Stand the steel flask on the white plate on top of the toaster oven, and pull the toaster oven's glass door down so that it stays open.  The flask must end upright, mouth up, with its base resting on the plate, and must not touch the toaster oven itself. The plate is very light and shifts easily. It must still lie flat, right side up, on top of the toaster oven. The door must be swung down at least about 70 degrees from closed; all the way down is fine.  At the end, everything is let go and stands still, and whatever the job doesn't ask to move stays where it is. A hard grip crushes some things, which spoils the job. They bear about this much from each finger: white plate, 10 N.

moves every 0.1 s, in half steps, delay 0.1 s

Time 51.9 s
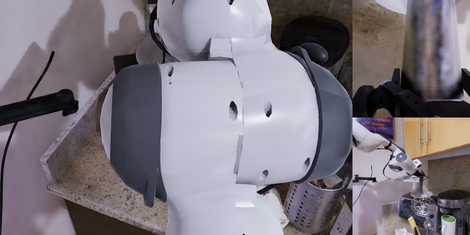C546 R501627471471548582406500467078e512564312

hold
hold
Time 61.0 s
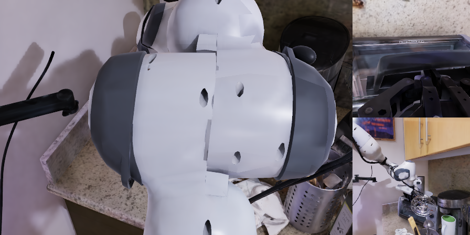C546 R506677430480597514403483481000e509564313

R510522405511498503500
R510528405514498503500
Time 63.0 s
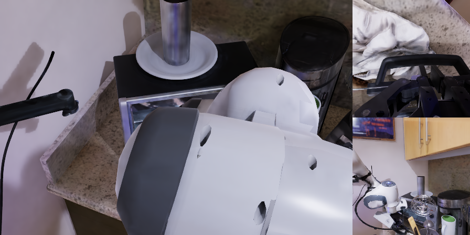C546 R514700391479595523404484478018e515565287

R486338523508502503540
R489382514508502503540
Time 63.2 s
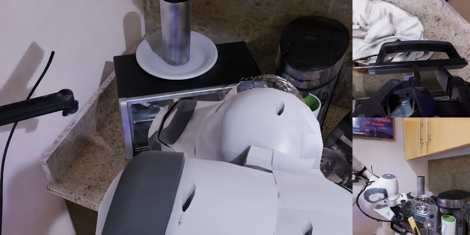C546 R513688394478594525404484478036e513567278

R494430503506502503540
R499474493503502500540e485510467
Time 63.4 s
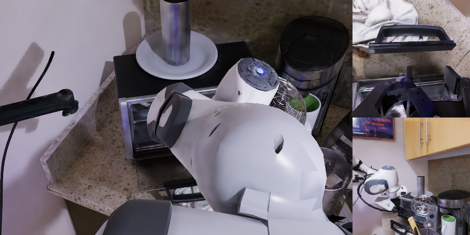C546 R512680396478594527404483478053e511568273

R499498490500500500531e486504486
R497502492500500500522
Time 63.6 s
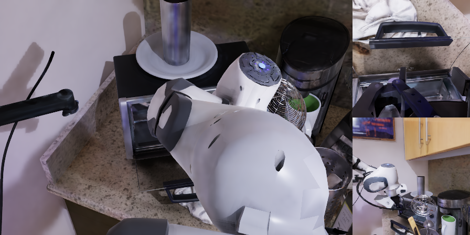C546 R512679395478594527404484478071e511569271

R496502493501500501513
R497502494
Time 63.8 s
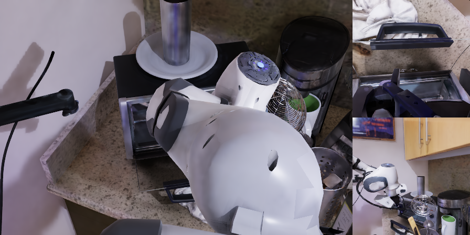C546 R512679395479594526404484478084e510569271

R496502496
R494500497
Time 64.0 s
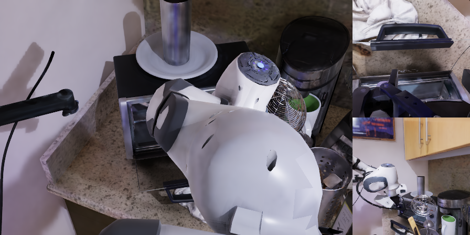C546 R512680394479594526404484479084e510569271

R496498499
hold
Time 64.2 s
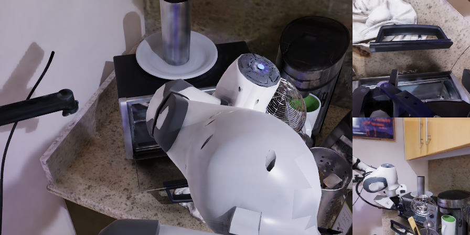C546 R512680394478594526404483479084e510569271

hold
hold
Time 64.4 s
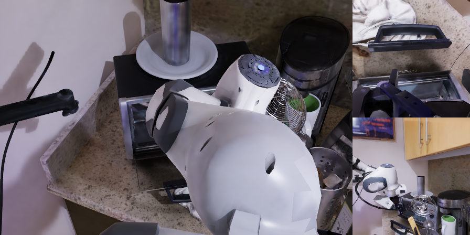C546 R512679394478594527404483479084e510569270

hold
hold
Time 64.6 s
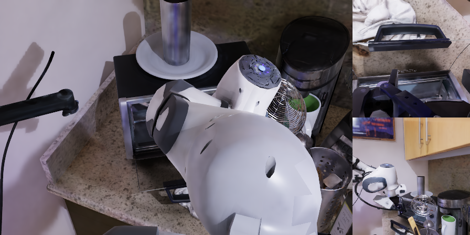C546 R512679394477594527404483478084e510569270

hold
hold
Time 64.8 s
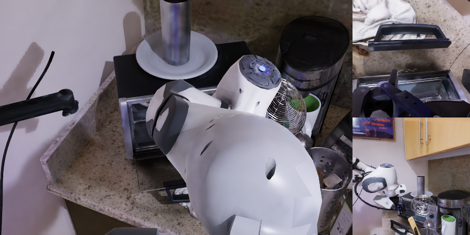C546 R512679394477594527404483478084e510569270

hold
hold
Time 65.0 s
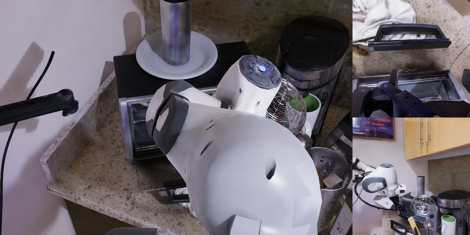C546 R512679394477594527404483478084e510569270

hold
hold
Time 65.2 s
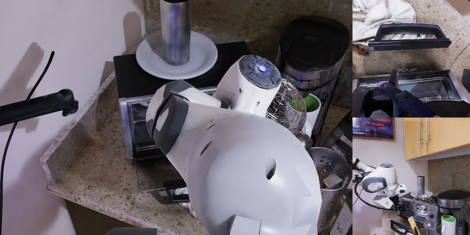C546 R512679394478594527404483478084e510569270

hold
hold
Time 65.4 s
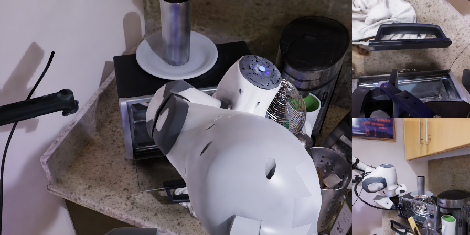C546 R512679394478594527404483478084e510569270

hold
hold
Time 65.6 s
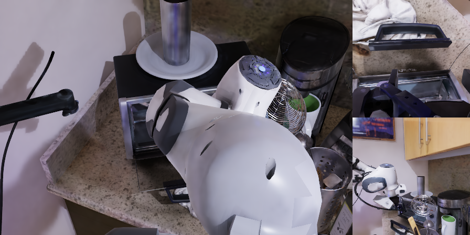C546 R512679394478594527404483478084e510569270

hold
hold
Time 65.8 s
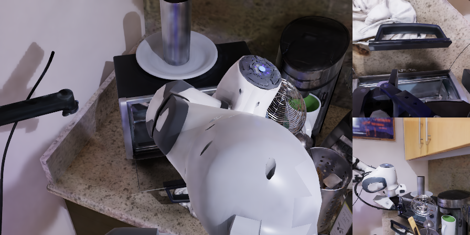C546 R512679394478594527404483478084e510569270

done
